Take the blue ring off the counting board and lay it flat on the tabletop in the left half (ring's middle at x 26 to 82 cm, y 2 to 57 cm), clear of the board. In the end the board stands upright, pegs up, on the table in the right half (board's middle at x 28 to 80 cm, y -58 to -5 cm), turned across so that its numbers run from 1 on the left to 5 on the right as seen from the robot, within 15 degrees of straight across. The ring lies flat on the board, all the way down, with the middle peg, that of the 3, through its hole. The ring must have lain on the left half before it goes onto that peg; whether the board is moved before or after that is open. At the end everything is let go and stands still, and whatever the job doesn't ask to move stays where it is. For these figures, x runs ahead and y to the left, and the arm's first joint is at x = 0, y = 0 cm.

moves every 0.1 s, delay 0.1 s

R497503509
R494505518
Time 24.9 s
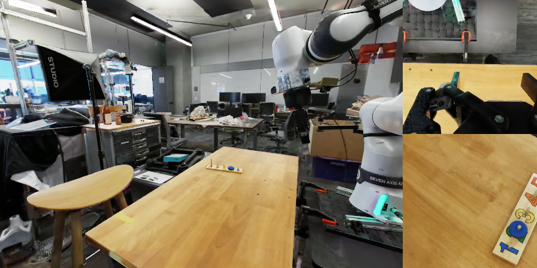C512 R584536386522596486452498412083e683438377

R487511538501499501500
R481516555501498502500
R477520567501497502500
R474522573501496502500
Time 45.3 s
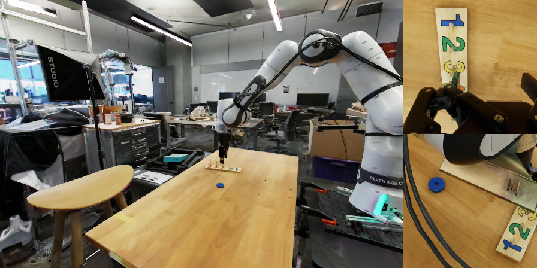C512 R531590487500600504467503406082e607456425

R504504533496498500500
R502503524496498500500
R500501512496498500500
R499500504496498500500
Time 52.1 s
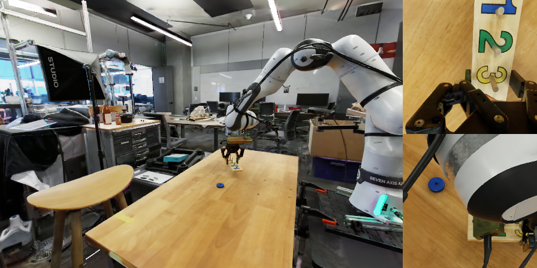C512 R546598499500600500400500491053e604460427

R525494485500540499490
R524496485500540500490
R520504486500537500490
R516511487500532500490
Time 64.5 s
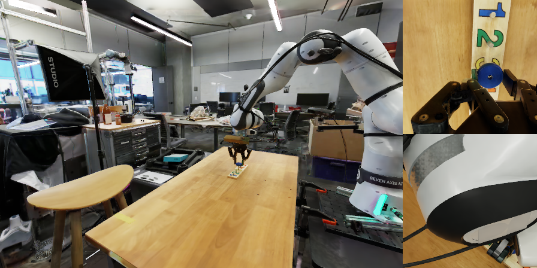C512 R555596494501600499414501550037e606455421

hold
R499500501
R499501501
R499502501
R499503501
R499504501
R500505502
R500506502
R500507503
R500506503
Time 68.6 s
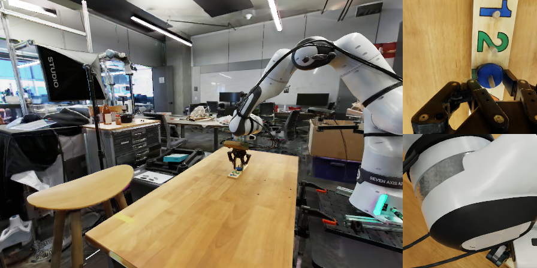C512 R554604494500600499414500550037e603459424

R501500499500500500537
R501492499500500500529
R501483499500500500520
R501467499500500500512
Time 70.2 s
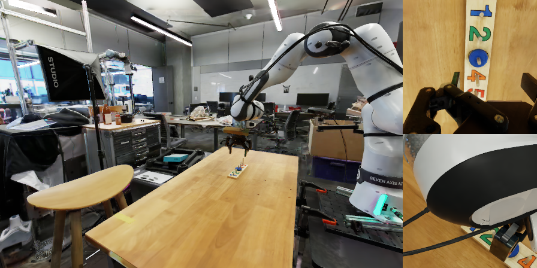C512 R553584496499600500413499550082e611450418

R504493495
R503496497
R501499499
hold
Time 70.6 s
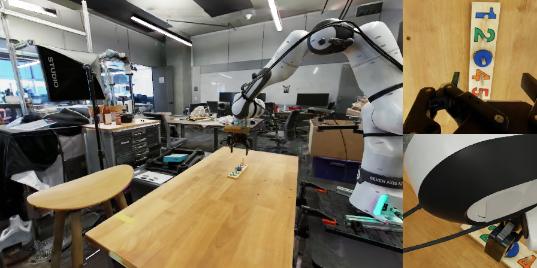C512 R555582494500600500414500550082e612448417

R500502501
R499502501
R499502501
R499502501
R499502501
R499501501
R499501501
R499501501
R499501502
R499501502
R499501502
R499501502
R499501502
R499501502
R499501502
R499501502
R499501502
hold
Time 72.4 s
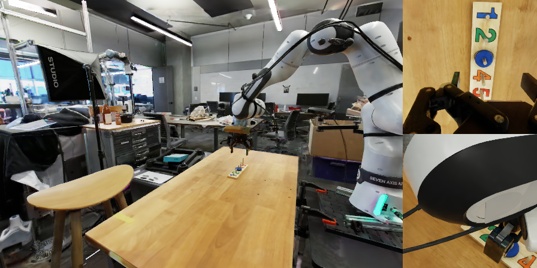C512 R555582494500600500414501550082e612448417

done
